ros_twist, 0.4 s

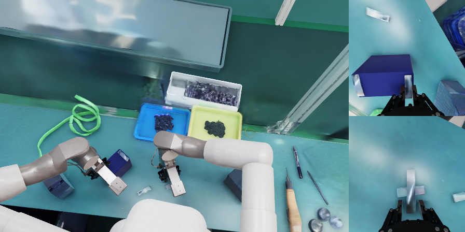R 309 8 14, -19 -9 -98, -39 92 0, 33. L 277 267 122, 0 0 -100, -81 59 0, 14. Camera 19 -13 1245, 42 3 -91, 10 -99 2

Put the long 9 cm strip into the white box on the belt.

right_twist: {linear: {x: 0.001, y: 0.000, z: 0.002}, angular: {x: 0.00, y: 0.00, z: -0.01}}
right_gripper: {position: 0.032}
left_twist: {linear: {x: 0.002, y: 0.001, z: -0.001}, angular: {x: 0.00, y: 0.00, z: 0.02}}
left_gripper: {position: 0.024}
